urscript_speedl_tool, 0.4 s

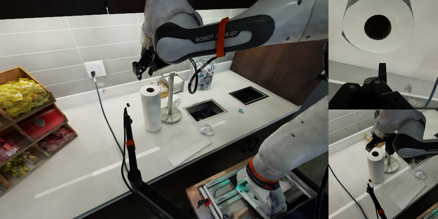R -89 296 580, -29 90 32, -73 0 -68, 59. Camera 680, 0 65 76, 100 0 0

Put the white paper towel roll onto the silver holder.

speedl(in_tool([0.015, -0.003, 0.033, 0.00, 0.00, 0.00]), a=5)
rq_move(81)
